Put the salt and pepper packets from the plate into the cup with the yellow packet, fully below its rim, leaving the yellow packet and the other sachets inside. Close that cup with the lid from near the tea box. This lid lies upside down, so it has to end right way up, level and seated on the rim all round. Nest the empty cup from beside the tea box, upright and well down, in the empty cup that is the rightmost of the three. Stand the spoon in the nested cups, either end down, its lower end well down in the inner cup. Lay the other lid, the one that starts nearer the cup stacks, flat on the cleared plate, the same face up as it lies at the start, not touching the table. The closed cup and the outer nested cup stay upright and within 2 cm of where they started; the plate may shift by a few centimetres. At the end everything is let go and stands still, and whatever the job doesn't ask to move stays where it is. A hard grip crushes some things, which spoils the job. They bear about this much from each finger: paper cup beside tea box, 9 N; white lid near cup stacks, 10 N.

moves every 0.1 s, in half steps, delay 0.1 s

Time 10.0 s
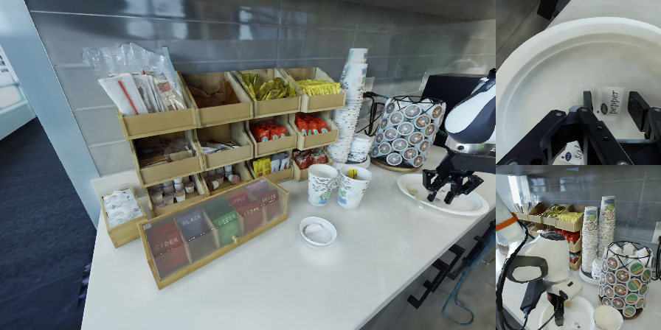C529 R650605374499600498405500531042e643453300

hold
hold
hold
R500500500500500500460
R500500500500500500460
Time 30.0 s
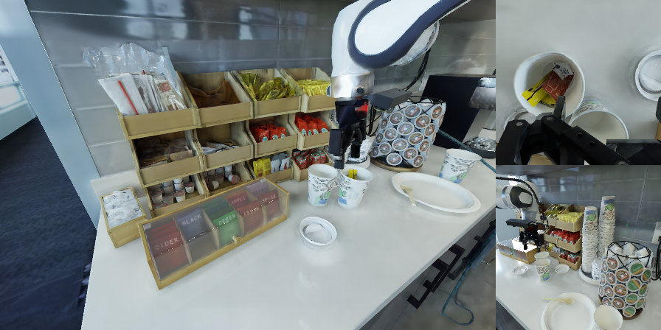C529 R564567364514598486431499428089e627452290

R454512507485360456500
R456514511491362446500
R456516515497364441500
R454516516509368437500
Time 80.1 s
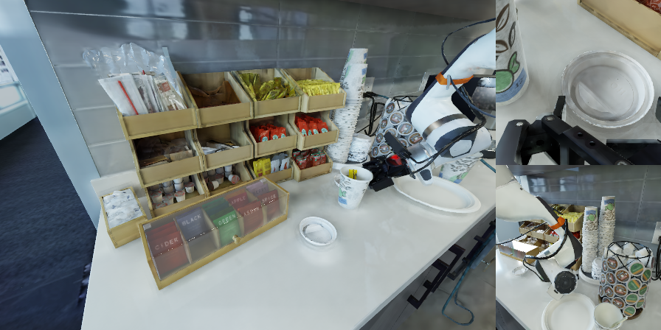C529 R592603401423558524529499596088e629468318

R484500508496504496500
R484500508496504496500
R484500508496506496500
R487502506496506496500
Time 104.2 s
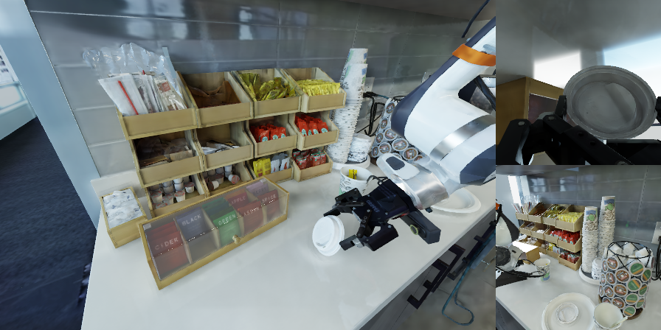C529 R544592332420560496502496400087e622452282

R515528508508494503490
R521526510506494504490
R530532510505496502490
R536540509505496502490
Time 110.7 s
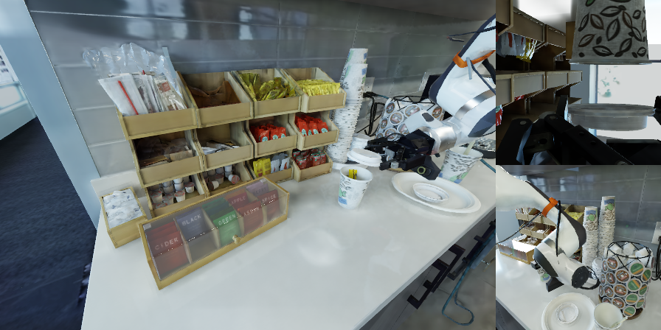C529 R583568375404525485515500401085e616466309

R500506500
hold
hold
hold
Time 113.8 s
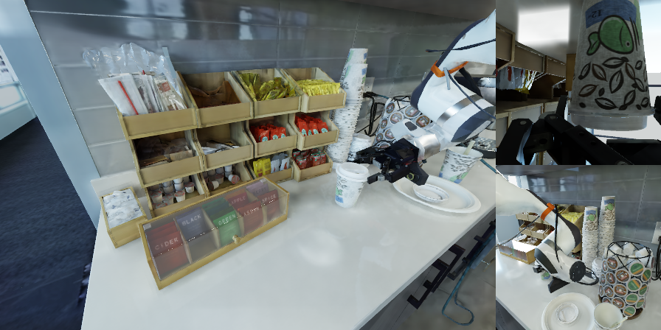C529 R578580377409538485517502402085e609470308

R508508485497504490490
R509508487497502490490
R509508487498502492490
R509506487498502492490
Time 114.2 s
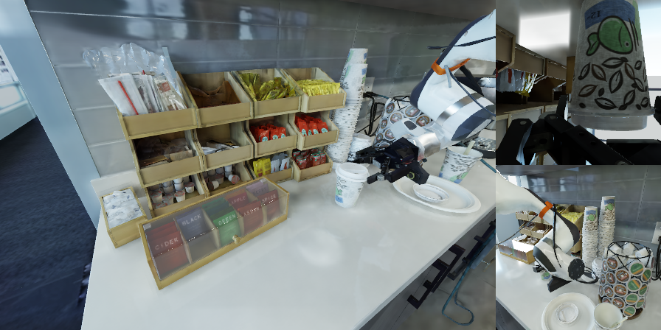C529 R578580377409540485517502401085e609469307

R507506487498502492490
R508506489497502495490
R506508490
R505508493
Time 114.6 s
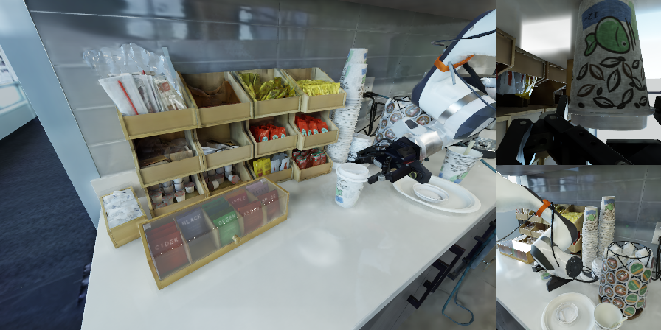C529 R579580376410542486516501401085e610468305

R504506494
R502506495
R501506497
R501506497
R501506497
R501504497
R501502497
R499502498499498498514
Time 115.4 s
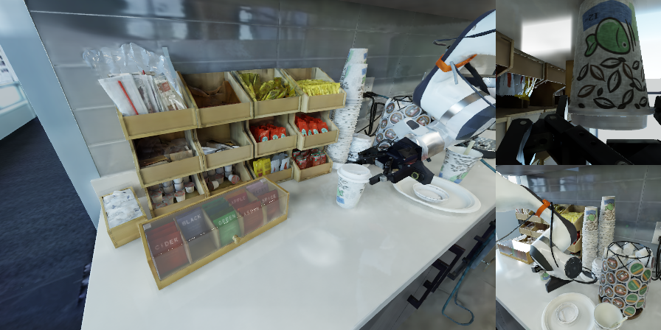C529 R579580375410542486515500401085e610467305

hold
hold
R496498502
R493490508
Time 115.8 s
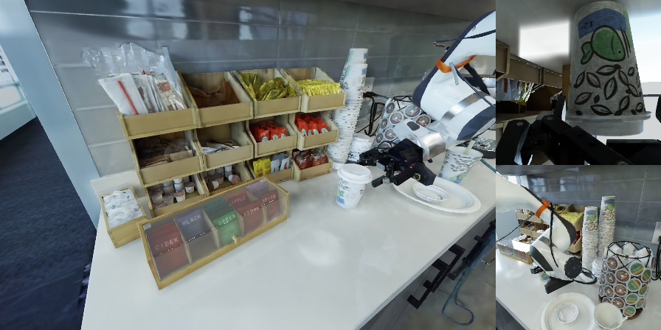C529 R580581374412544485516499401088e610467305

R494488510
R494488510
R495488512
R494488510
R496490509
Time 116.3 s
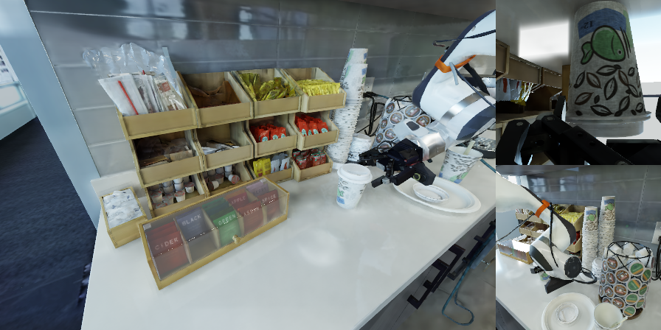C529 R580581374412544485516499401088e610467305

R503492505
R512496505
R521500505
R530500505
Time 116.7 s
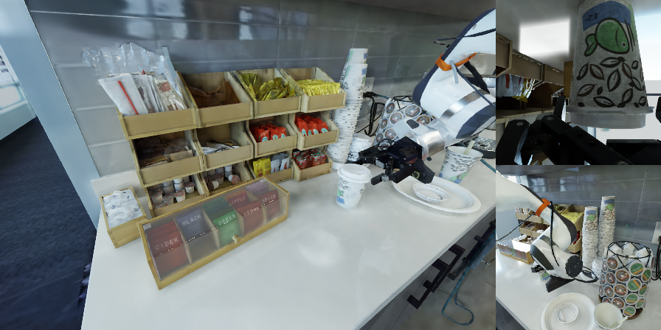C529 R580580375411543485516500401088e610467305

R543498505
R556494505
R570484505
R577474506
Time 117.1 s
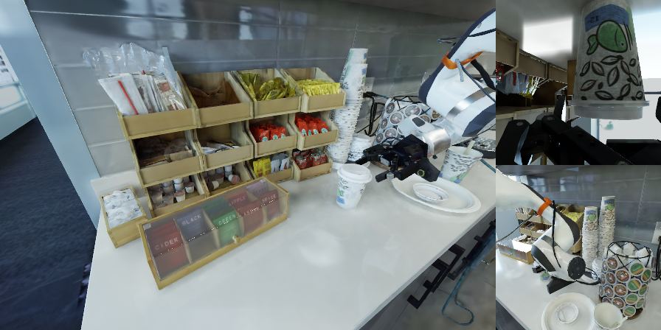C529 R585578377411543487514500401088e612467306

R572460506
R563448505
R545450500e547470492
R530454498e546468488
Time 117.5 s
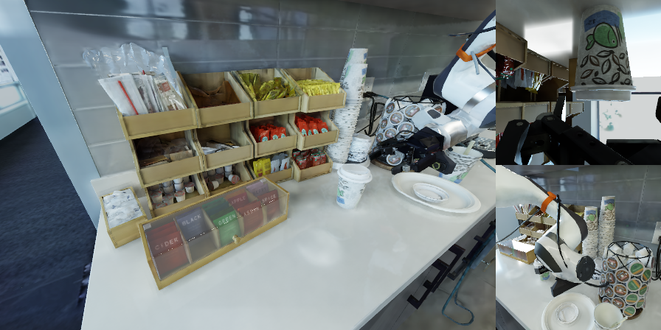C529 R595573378411544487514500401088e615465307

R516468496
R511480495
R506492495
R506498495
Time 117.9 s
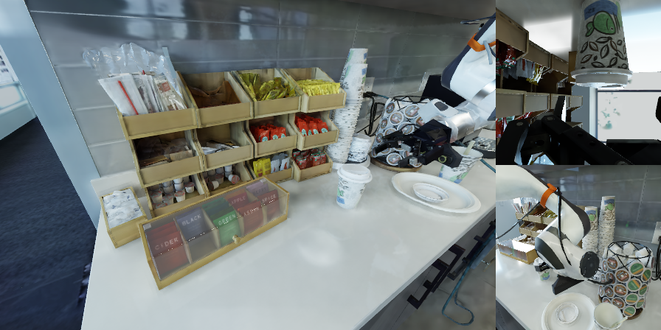C529 R597568379411543486515500401088e619463306

R506500495
R506500495
R505500497
hold
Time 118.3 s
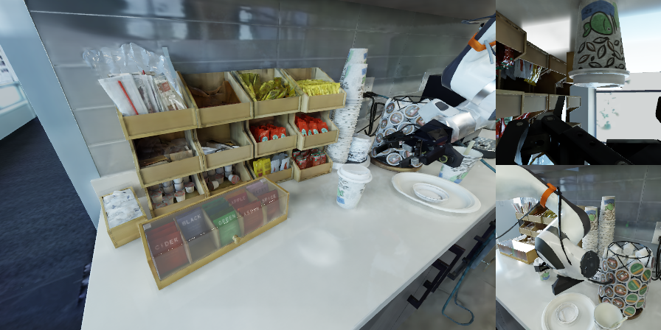C529 R598568378411543486516500401088e619463306

hold
hold
hold
hold
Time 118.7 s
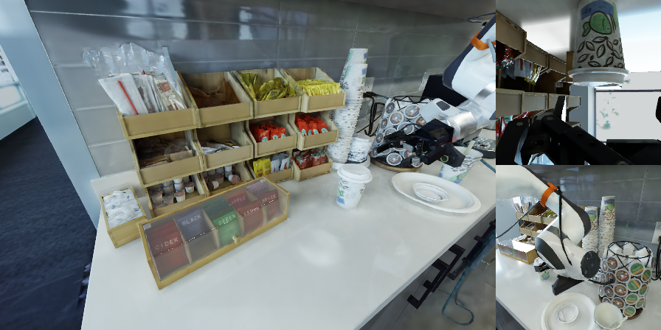C529 R598568378411543485516500401088e620462306

hold
hold
hold
hold
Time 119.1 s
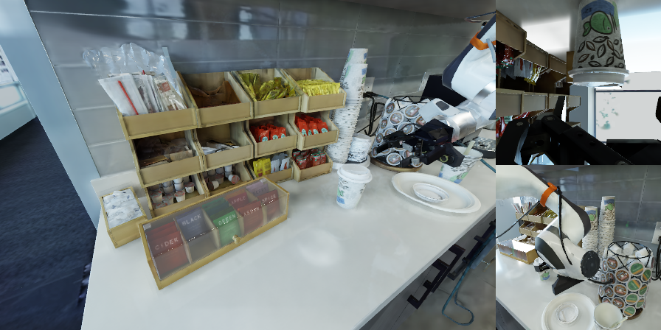C529 R598568378411543485516500401088e620462306

hold
hold
hold
hold
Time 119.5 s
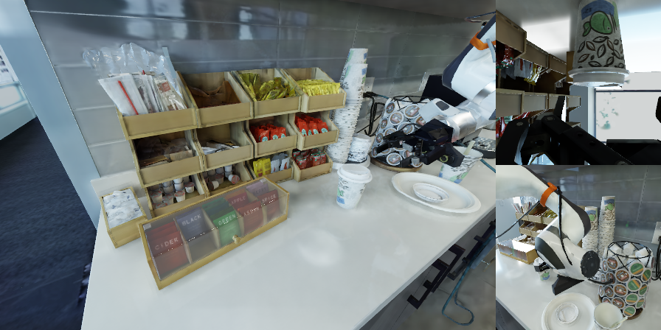C529 R598568378411543485516500401088e620462306

hold
hold
hold
hold
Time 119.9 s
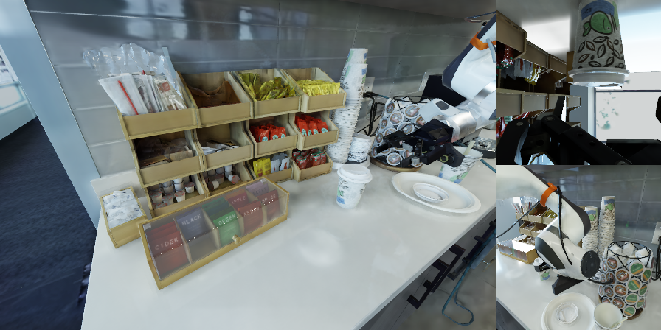C529 R598568378411543485516500401088e620462306

done
